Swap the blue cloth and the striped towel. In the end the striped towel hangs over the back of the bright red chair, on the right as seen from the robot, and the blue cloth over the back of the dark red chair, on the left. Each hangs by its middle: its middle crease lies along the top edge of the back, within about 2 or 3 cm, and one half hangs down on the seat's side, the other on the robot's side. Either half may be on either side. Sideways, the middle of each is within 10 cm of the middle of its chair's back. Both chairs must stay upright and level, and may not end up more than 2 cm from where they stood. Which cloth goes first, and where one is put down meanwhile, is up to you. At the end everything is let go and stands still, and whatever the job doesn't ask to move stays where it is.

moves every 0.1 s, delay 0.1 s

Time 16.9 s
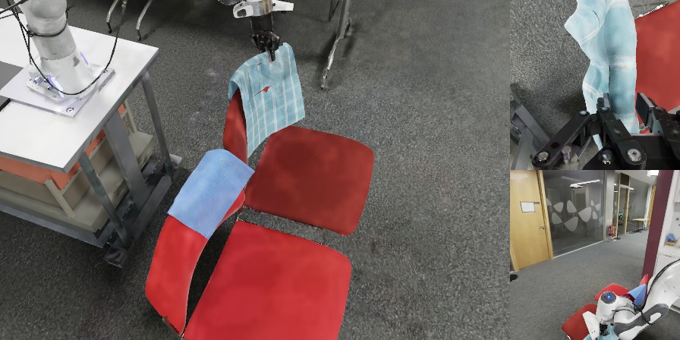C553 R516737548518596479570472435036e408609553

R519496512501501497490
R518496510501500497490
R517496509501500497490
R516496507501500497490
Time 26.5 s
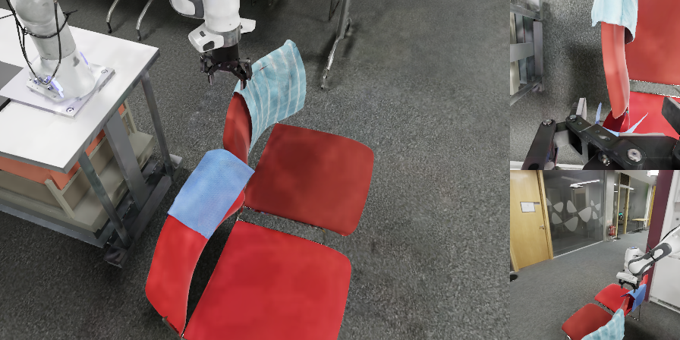C553 R484707476501600501597499476088e391579516

R491506466500503499500
R492506464500503499500
R493506461500504499500
R492507455499504499500
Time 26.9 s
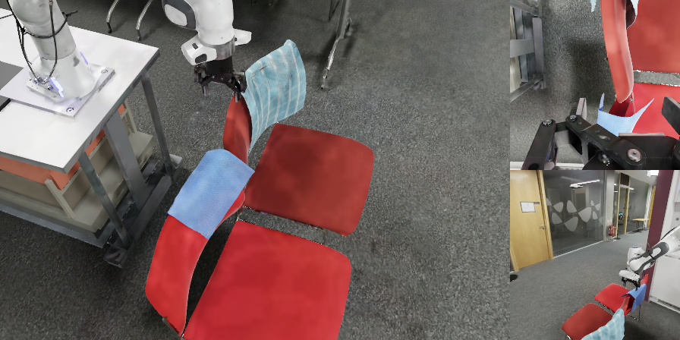C553 R481708465501600502596500472088e393580514

R494506464499503500500
R493507462499503500500
R493507461499504500500
R491508455499505500500
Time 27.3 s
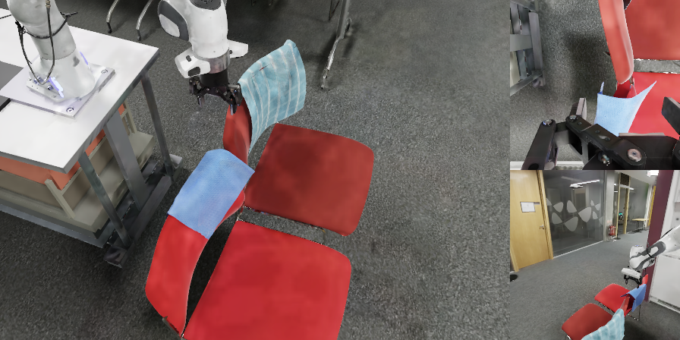C553 R478710454501600502595499469088e395582511

R492506464500503500500
R492506462500503500500
R491506461500504500500
R491507458500504501500
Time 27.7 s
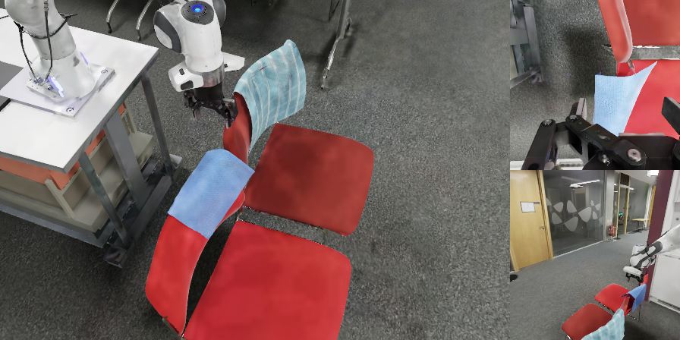C553 R476711443502600501594498465088e398584508

R492506465500503501500
R493506469500503501500
R494506474
R495506477501502501500
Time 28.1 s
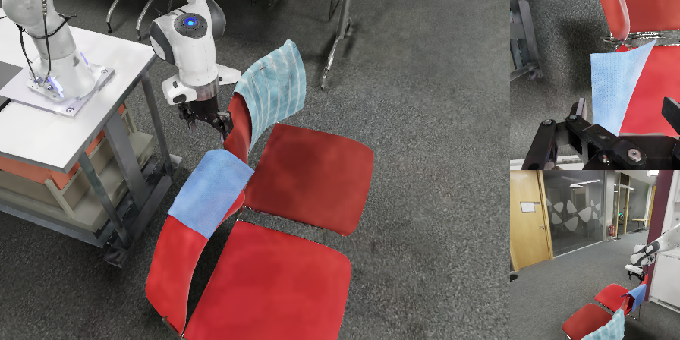C553 R473712433502600500592498461088e401586505

R495505479
R496505482501502501500
R497504485
R497504487
